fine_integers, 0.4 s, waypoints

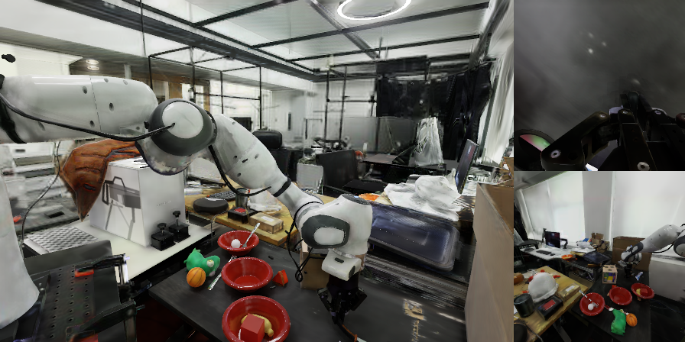R 684 -223 29, -3 4 -100, 86 -51 -4, 14. Camera 164 -563 564, 57 80 -21, 82 -58 1
68441,-22327,2885,-26893,-15323,136,1367

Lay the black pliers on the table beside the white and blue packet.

68814,-22837,1685,-27239,-15455,98,47
